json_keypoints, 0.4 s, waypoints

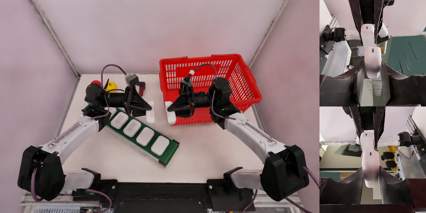R 208 -36 338, -6 100 -1, 2 -1 -100, 27. L 215 42 347, -2 -100 3, -5 3 100, 27. Camera -140 -8 872, 56 2 -83, 0 -100 -2
{"right": {"points": [215.2, -156.0, 338.9, 207.5, -36.1, 361.8, 208.2, -36.4, 314.4]}, "left": {"points": [217.4, 161.5, 343.8, 214.1, 42.2, 370.7, 216.6, 40.9, 323.3]}}

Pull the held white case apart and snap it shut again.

{"right": {"points": [216.6, -147.0, 338.0, 212.5, -27.1, 347.8, 212.5, -27.1, 327.8]}, "left": {"points": [222.9, 150.5, 337.9, 223.4, 30.7, 349.8, 223.6, 30.4, 329.8]}}
